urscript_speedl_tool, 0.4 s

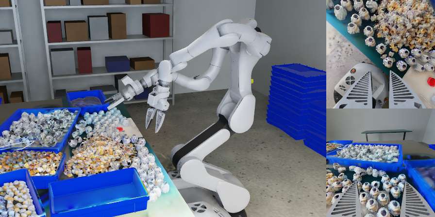R -339 698 1980, -85 46 -27, -29 3 96, 119. L -57 716 1661, -24 97 -5, -85 -18 50, 47. Base. Camera 816, 0 34 94, 100 0 0

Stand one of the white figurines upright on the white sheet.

speedl(in_tool([0.000, 0.000, 0.000, 0.00, 0.00, 0.00]), a=5) # right
rq_move(2) # right
speedl(in_tool([0.000, 0.000, 0.000, 0.00, 0.00, 0.00]), a=5) # left
rq_move(153) # left
set_base([0.048, -0.004, -0.015])
